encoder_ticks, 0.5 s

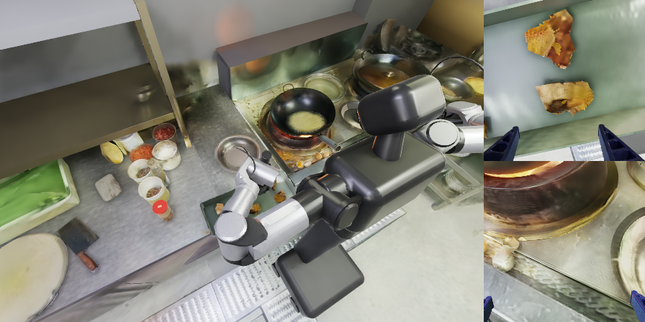R joints 64 -75 -36 -92 18 -52 -12, 240 -514 191, 71 40 -57, 49 -87 0, 103. L joints 14 93 7 -146 73 72 49, 223 308 144, 17 -4 -98, -25 -97 0, 61. Camera -113 541 1048, 48 -26 -84, -47 -88 0
2780,1190,1639,1006,2251,1462,1912,103,2206,3101,2125,389,2876,2870,2611,61

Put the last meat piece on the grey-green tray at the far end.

done
